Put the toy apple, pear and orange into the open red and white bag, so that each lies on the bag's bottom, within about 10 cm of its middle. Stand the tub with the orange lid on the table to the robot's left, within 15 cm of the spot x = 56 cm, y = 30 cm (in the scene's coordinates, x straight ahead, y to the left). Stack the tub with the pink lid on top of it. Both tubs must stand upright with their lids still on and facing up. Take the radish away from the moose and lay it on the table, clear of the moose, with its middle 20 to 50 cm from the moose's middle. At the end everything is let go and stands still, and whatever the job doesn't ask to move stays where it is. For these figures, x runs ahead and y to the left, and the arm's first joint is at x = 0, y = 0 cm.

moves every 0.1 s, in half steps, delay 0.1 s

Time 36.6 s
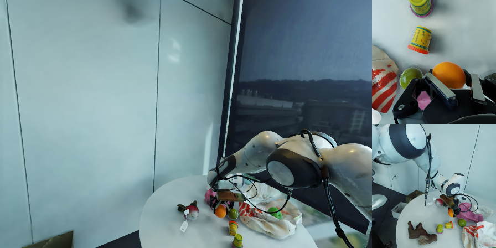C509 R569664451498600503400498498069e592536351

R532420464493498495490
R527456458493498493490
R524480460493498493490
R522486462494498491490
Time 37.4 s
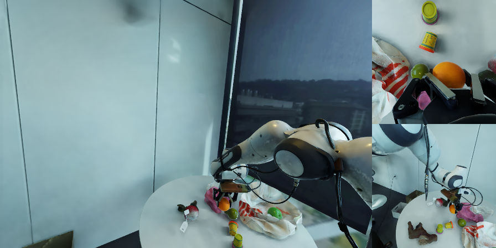C509 R572651449500600501400500496069e594527347

R503492496
hold
R499506504
R497508504
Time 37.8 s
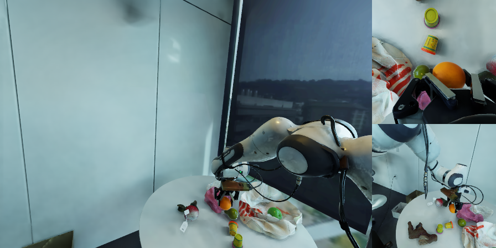C509 R573649447500600500400500496069e595525346

R497506505
R497506505
R497506505
R496506507
R496506507
R496504507
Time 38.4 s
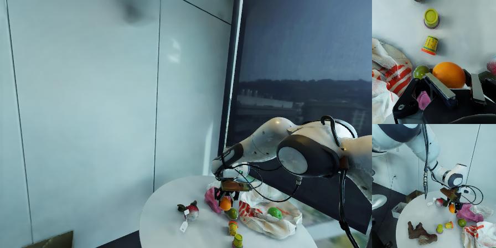C509 R573649447501600499400501497069e595525346

R496502507
R496500509
R496500507
R497500505
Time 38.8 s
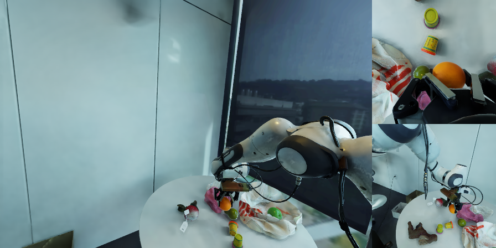C509 R573649447501600499400501497069e595525346

R499500504
hold
hold
hold
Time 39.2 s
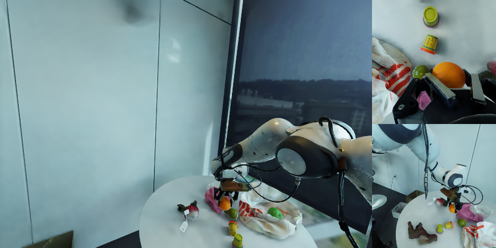C509 R573649448501600500400501497069e595525346

hold
R531496508500504502490
R558492518500506502490
R583486525500508502490
R572486518
R574482517500504502490
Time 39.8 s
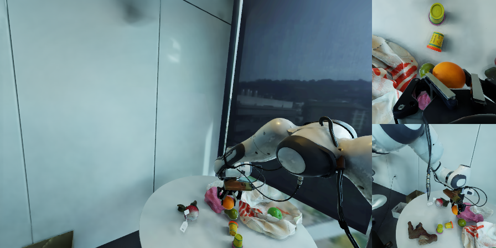C509 R580649450501600500400501501069e597525348

R573480515500502502490
R578476516500502502490
R562478508
R565476509499502504490
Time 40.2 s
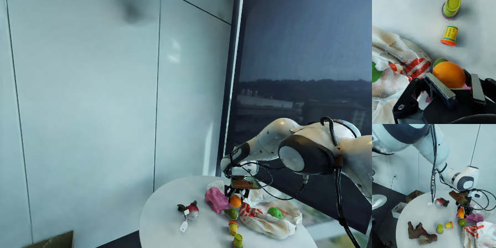C509 R590648454502600501400502505069e600525350

R570476508497502505490
R579476512497504505490
R562478506497502505490
R564480507497504505490
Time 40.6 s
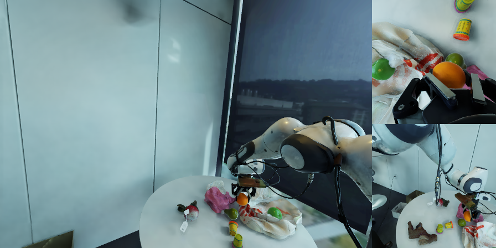C509 R604647458503600501400503509069e604525352

R564482507497504505490
R573484511497506505490
R556486507496502507490
R561488510496504507490
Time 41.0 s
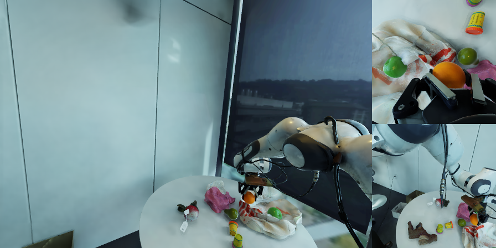C509 R615645461503600502401503513069e608525354

R564492515496504507490
R574494519497506505490
R558498516497504505490
R562500518497504505490
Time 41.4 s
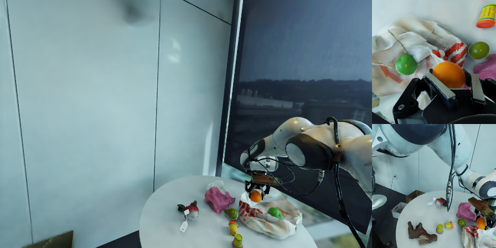C509 R626644463502600501402502518069e612526356

R565502521497504505490
R575500525497506505490
R559500520499504506490
R563500521499504506490
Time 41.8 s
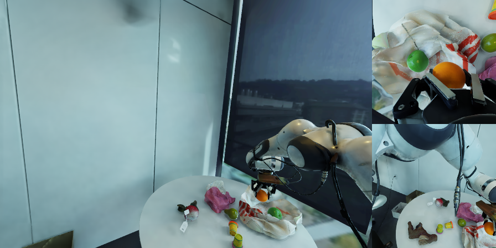C509 R636644466502600501402502522069e616527359

R565500523499504506490
R573500525497506505490
R557500522
R561504522499502504490
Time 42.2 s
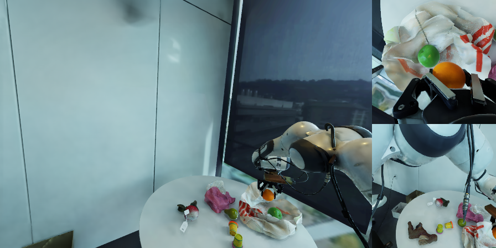C509 R649644469502600501404502527069e621531362

R564508525499504504490
R568510526499504504490
R560534524499502506490
R549558522
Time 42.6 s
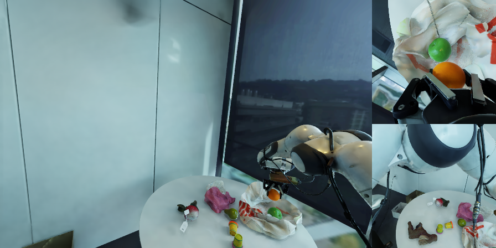C509 R659645472502600501405502532069e625535365

R533570519499498506490
R513584515499496506490
R501582516499496504490
R496574518501496504490
